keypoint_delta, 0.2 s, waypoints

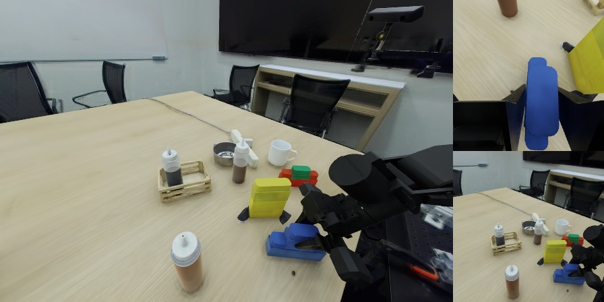R 175 351 178, -58 82 3, 3 -1 100, 28. Camera 421, 2 57 82, 100 -4 0

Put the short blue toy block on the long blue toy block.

R500506501503500526501501471
